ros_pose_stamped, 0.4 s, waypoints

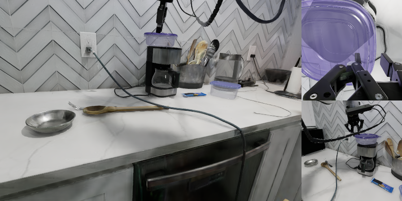R 730 -154 327, 26 -5 -96, -72 66 -23, 38. Camera 40 327 257, 79 -52 -31, -54 -84 6
pose: {position: {x: 0.7301, y: -0.1537, z: 0.3274}, orientation: {x: -0.405, y: 0.904, z: -0.075, w: 0.111}}
gripper: {position: 0.0376}

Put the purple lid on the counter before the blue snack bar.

pose: {position: {x: 0.7272, y: -0.1547, z: 0.3201}, orientation: {x: -0.402, y: 0.906, z: -0.076, w: 0.104}}
gripper: {position: 0.0383}
